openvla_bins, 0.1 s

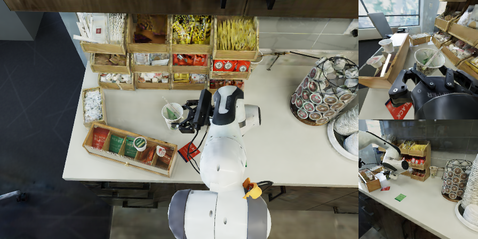R -17 -13 1133, -87 0 48, 25 -86 45, 76. Camera 1112, 1 -45 -89

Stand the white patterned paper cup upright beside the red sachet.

137 131 125 128 128 128 219
